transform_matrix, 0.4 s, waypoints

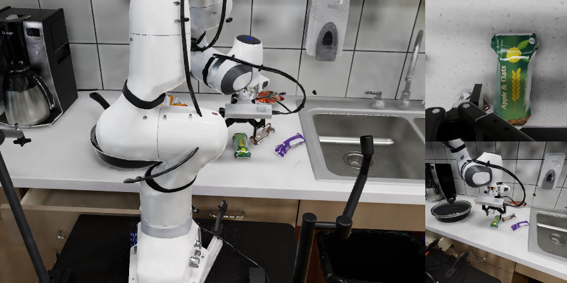R 466 -159 247, 16 2 -99, -9 100 1, 87. Camera -715 -143 950, 85 5 -52, 7 -100 1
matrix: -0.983 -0.092 0.157 0.466 -0.089 0.996 0.024 -0.159 -0.158 0.009 -0.987 0.247; gripper: 0.087

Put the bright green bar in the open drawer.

matrix: -0.983 -0.089 0.158 0.465 -0.088 0.996 0.017 -0.163 -0.159 0.003 -0.987 0.244
